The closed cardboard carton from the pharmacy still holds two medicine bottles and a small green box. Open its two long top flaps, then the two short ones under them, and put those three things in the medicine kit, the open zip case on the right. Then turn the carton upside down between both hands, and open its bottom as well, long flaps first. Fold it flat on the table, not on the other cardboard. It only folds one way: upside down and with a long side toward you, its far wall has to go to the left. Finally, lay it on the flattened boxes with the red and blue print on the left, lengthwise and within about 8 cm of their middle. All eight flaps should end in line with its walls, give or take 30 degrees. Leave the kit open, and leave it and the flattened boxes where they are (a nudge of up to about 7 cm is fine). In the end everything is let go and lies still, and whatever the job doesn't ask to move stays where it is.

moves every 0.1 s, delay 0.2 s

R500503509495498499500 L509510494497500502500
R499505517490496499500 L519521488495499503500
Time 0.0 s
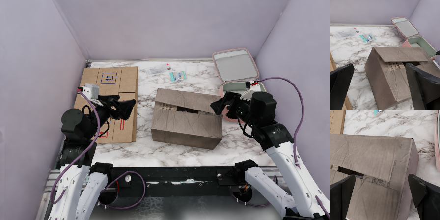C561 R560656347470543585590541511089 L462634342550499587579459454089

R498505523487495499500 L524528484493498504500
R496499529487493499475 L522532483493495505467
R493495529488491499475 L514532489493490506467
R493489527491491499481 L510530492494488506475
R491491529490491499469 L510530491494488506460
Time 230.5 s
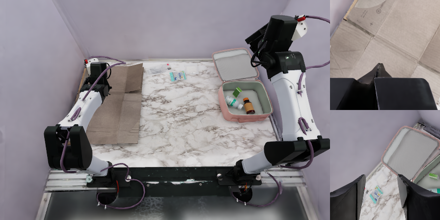C561 R591612394539530587568554450053 L416674385455558568584502554000

L505501498
L504499500
L504500501
L504500501
L503500502
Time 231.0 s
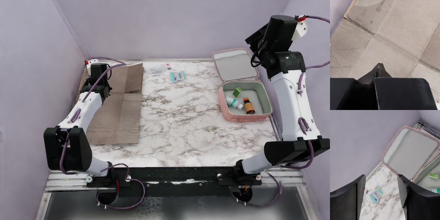C561 R591612394539530587568554450053 L417674384456558568584502554000

L501500502
hold
hold
hold
hold
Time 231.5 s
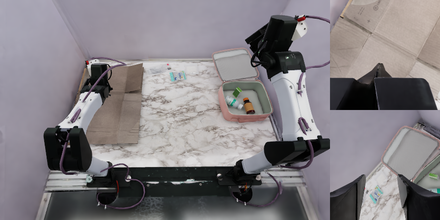C561 R591612394539530587568554450053 L418674384458559569585501552000

hold
hold
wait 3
L500500500500499500540
L500500500500499500540
L500500500500499500540
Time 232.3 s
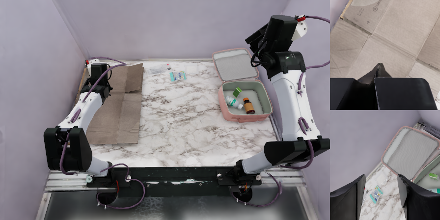C561 R591612394539530587568554450053 L418674384458558569586501552003

L499500500500499500525
L499500499500499500521
L499500500500499500513
hold
hold
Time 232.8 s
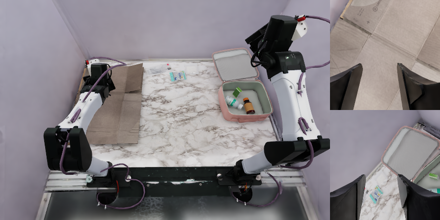C561 R591612394539530587568554450053 L418674384458558569586501552061

hold
hold
hold
hold
hold
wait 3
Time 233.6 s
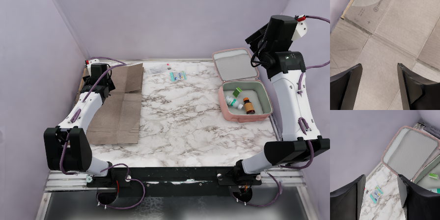C561 R591612394539530587568554450053 L418674384457558569585501552061

hold
hold
hold
hold
hold
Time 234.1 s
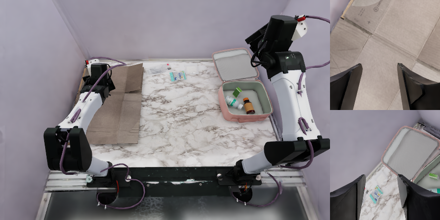C561 R591612394539530587568554450053 L418674384457558569585501552061

hold
hold
hold
hold
hold
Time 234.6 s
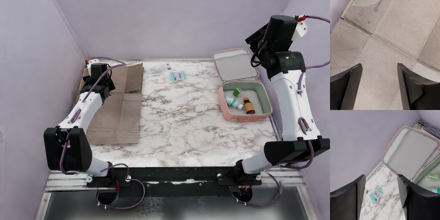C561 R591612394539530587568554450053 L418674384457558569585501552061

done
